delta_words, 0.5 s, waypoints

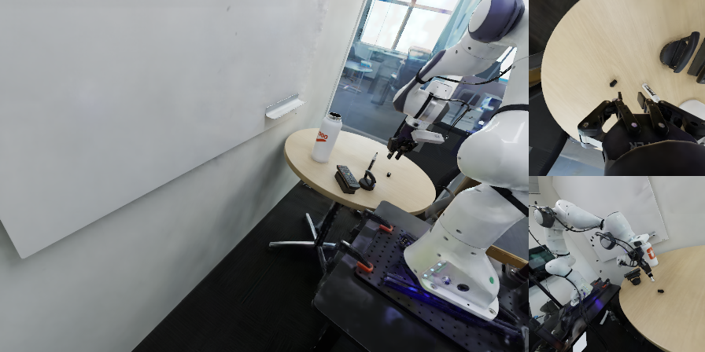R 692 466 1022, -3 99 10, -99 -1 -17, 40. Camera 581, 11 55 83, 98 -19 0

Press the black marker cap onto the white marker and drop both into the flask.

R right 23 down 27 away 10 tipnear 15 cw 21 close 1
